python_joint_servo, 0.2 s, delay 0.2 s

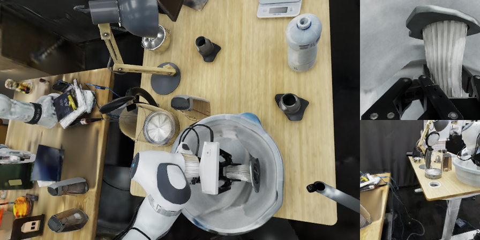R joints 15 8 -35 -144 -43 133 -47, 357 -248 89, -30 -50 -81, -87 49 2, 44. Camera 295 -407 869, 36 30 -88, -39 -82 -43
arm.servo_j([0.258, 0.146, -0.602, -2.506, -0.758, 2.326, -0.813])
arm.gripper.move(0.044)

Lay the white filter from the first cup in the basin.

arm.servo_j([0.249, 0.218, -0.618, -2.522, -0.792, 2.419, -0.757])
arm.gripper.move(0.027)
